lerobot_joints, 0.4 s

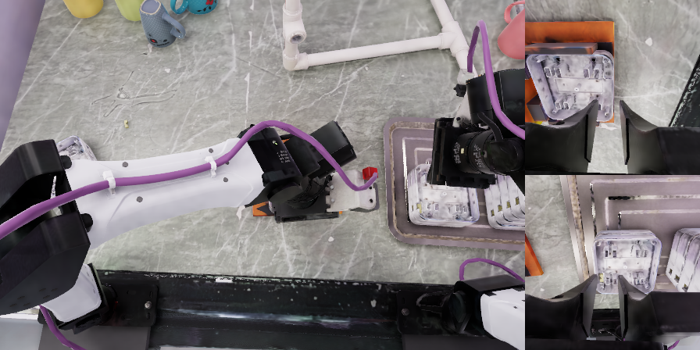R joints 10 66 46 -48 5 12, 218 -274 102, 37 -3 -93, -6 -100 0, 30. L joints -61 106 72 -38 7 25, 174 -33 57, 5 -34 -94, -100 -4 -4, 30. Camera -2 7 706, 34 3 -94, 3 -100 -2
{"right_j1.pos": 10.1, "right_j2.pos": 66.5, "right_j3.pos": 45.5, "right_j4.pos": -48.2, "right_j5.pos": 5.3, "right_j6.pos": 12.3, "right_grip.pos": 35, "left_j1.pos": -61.5, "left_j2.pos": 106.1, "left_j3.pos": 72.4, "left_j4.pos": -37.9, "left_j5.pos": 7.0, "left_j6.pos": 25.2, "left_grip.pos": 35}

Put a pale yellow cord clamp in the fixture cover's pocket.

{"right_j1.pos": 10.1, "right_j2.pos": 66.5, "right_j3.pos": 45.5, "right_j4.pos": -48.2, "right_j5.pos": 5.3, "right_j6.pos": 12.3, "right_grip.pos": 35, "left_j1.pos": -55.3, "left_j2.pos": 99.3, "left_j3.pos": 72.6, "left_j4.pos": -49.9, "left_j5.pos": 5.8, "left_j6.pos": 26.4, "left_grip.pos": 36}
